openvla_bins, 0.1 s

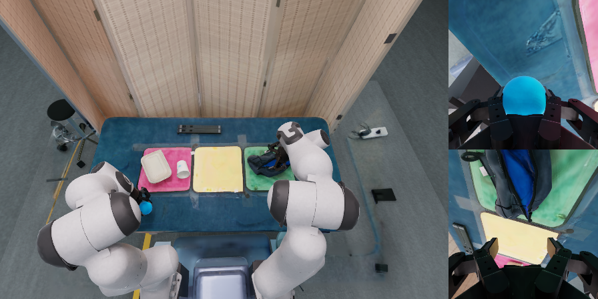R 229 54 1240, -53 31 79, 15 95 -28, 70. L -378 283 1186, 36 64 67, 46 -75 47, 49. Camera 1251, 1 -53 -85

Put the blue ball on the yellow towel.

128 128 128 128 128 128 211 129 127 129 128 128 128 146
